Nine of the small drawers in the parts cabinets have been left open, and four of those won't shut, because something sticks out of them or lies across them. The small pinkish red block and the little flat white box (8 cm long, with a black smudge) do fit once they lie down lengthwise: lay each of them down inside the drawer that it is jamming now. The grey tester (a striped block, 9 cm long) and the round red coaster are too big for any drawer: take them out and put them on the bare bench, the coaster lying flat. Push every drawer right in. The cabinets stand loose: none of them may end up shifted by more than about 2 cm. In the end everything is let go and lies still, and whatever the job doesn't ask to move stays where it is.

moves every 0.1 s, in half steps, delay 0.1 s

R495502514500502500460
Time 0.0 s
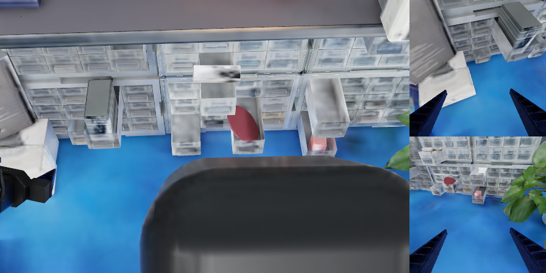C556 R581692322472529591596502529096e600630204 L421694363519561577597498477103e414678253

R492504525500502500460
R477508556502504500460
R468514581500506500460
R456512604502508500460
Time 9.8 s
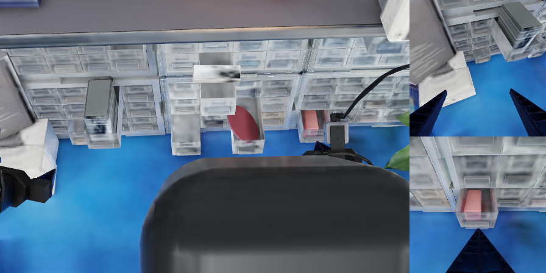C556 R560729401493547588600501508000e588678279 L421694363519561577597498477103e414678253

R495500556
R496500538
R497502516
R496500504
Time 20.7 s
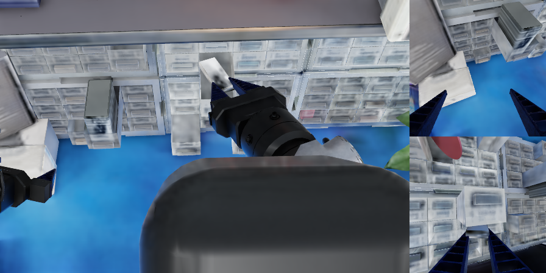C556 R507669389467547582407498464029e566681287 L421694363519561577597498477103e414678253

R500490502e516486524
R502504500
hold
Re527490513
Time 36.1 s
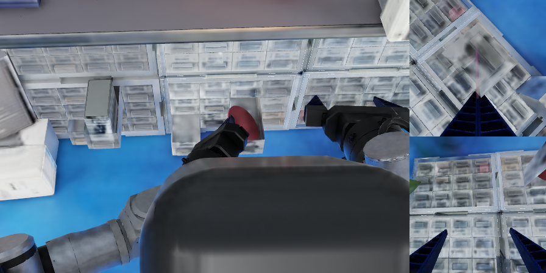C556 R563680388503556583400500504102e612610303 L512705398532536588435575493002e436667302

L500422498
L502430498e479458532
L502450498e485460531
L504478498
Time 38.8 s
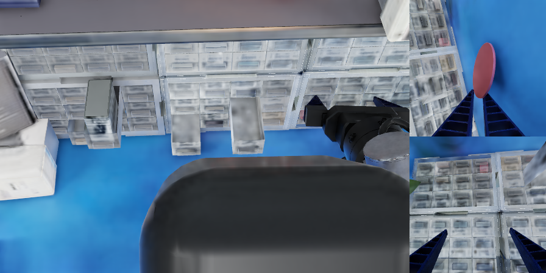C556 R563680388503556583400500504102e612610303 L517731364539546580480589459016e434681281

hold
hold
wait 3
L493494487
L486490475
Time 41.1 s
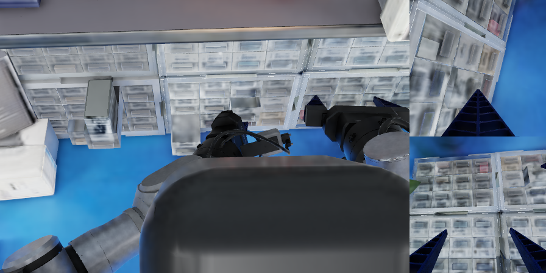C556 R563680388503556583400500504102e612610303 L521716405540545580529577443000e449670302

L496500524
L495498508e499488510
hold
hold
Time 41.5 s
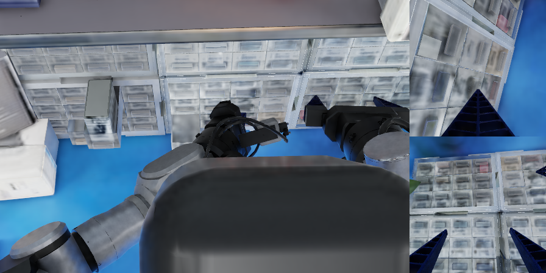C556 R563680388503556583400500504102e612610303 L520717407539545580529577443000e451667304

L502496502
hold
hold
hold
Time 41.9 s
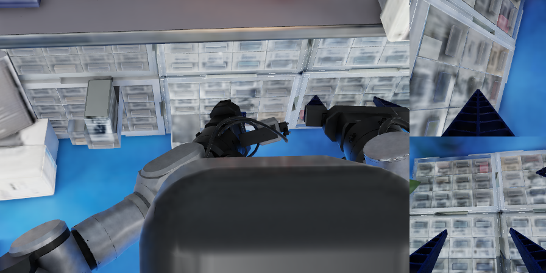C556 R563680388503556583400500504102e612610303 L521716407539545580528577443000e450667304

hold
L500502484
L497502470500498500500
L479512448497492492500
L464518436494488483500
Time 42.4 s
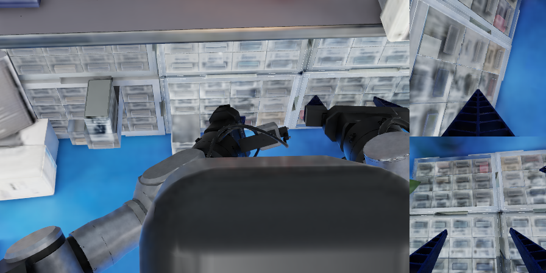C556 R563680388503556583400500504102e612610303 L519717402538544581532576444000e446671300

L430532429487478471500
L410536427483472462500e429544417
L399544440481470462500e435532418
L404540457483472462500
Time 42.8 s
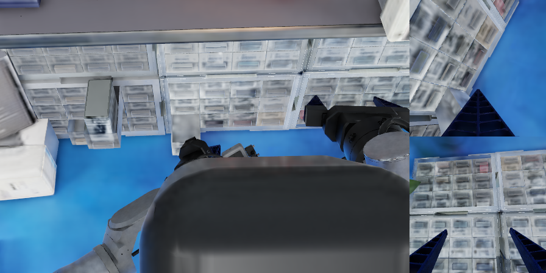C556 R563680388503556583400500504102e612610303 L502725388533545583559558444000e435678286

L425528485488478473500
L443520505492484483500
L474508540497492490500
L482508565
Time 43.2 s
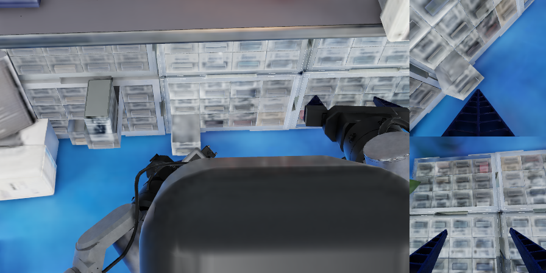C556 R563680388503556583400500504102e612610303 L490730388530546583573545449000e431679282

L493498580
L494496584
L494498566
L496498546
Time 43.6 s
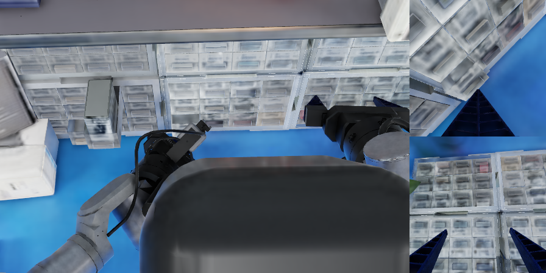C556 R563680388503556583400500504102e612610303 L490729404530546584574544449000e435676291

L496502522
L499500508
hold
hold
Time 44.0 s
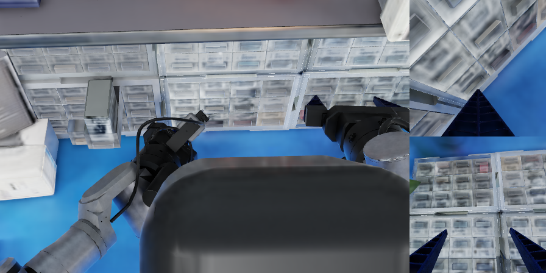C556 R563680388503556583400500504102e612610303 L489730406530546584574545449000e436674294

hold
L499496488500500498500
L500496476
L492486453501490492500
L486470436503482484500
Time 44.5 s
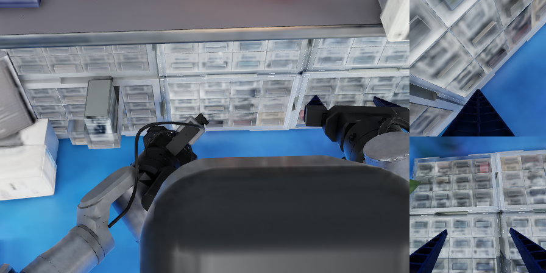C556 R563680388503556583400500504102e612610303 L488727400528544585578542453000e435678285

L477448422506474474540
L470432415507466467540
L460422416508462463540
L449420421509462465540
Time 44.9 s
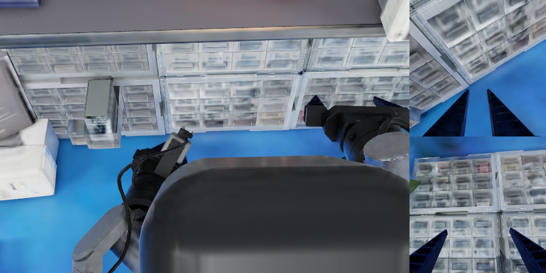C556 R563680388503556583400500504102e612610303 L483715385517535592592527473044e434685268

L436418432509464467529e502508412
L429416441507466469513e490500433
L423414465506474476500
L413418482506478478500
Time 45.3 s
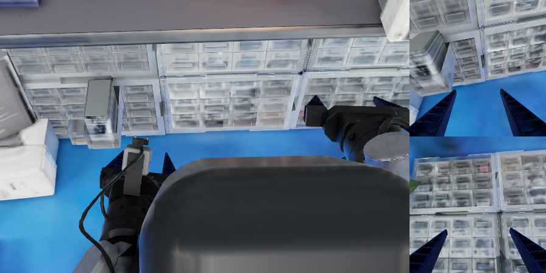C556 R563680388503556583400500504102e612610303 L466696374500528596600504499073e433686253

L411432502505484488500
L422446517503492494500e442484523
L446462519e449484525
L466474515
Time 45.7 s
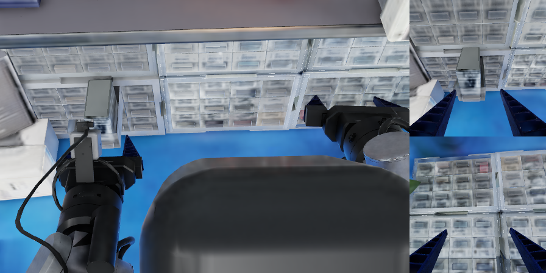C556 R563680388503556583400500504102e612610303 L453687376496527596600500504073e427684253

L485490507
L492494501
hold
hold
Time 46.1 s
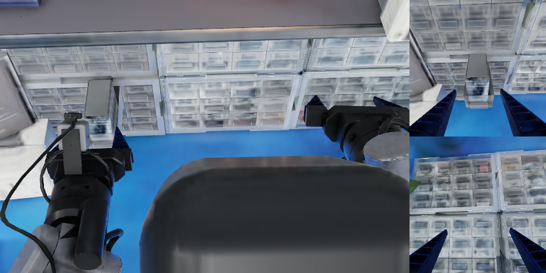C556 R563680388503556583400500504102e612610303 L451686377496526596600500504073e424683255

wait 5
L499502512
L500506522
L498510546
L498514564
L496514566
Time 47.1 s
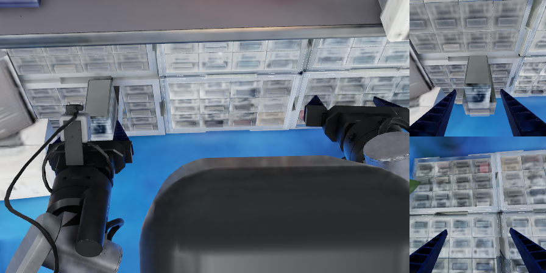C556 R563680388503556583400500504102e612610303 L451688385496526596600500504073e425683260

L499514558502502500500
L498512542
L497508528
L500504516500500498461
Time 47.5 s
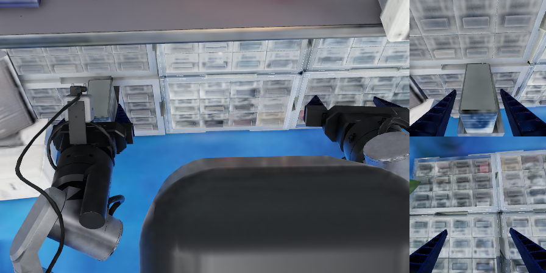C556 R563680388503556583400500504102e612610303 L450690394497526597600500504073e425682268

L501502508500500498461
L502502502500500500475
L502500502500500500489
L502500502500500500489
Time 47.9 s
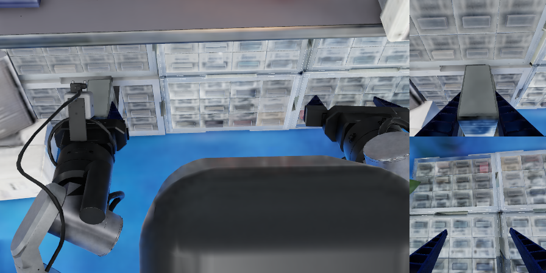C556 R563680388503556583400500504102e612610303 L450690395497526597600500504045e425682269

L502500502500500500489
L502486500
L502474500
L502444500
L502422500
L504428502
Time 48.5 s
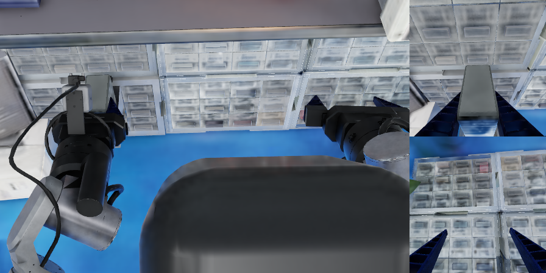C556 R563680388503556583400500504102e612610303 L450680394496527596600500504045e424681272

L504450502
L502476500
L500488500
L500494500
